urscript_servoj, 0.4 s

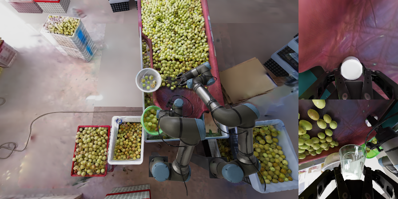R joints -71 -147 -61 -64 148 107, 724 95 234, -31 78 -54, -94 -17 29, 62. L joints -93 -132 -118 -21 89 -64, 512 83 7, 2 -1 -100, 87 -50 2, 63. Camera 205 330 1432, 28 1 -96, 2 -100 0
servoj([-1.2443, -2.5573, -1.0632, -1.1240, 2.5848, 1.8708]) # right
rq_move(75) # right
servoj([-1.6296, -2.3013, -2.0541, -0.3663, 1.5493, -1.1086]) # left
rq_move(73) # left

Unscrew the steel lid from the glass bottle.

rq_move(194) # right
servoj([-1.6281, -2.2930, -2.0598, -0.3687, 1.5485, -1.1071]) # left
rq_move(189) # left
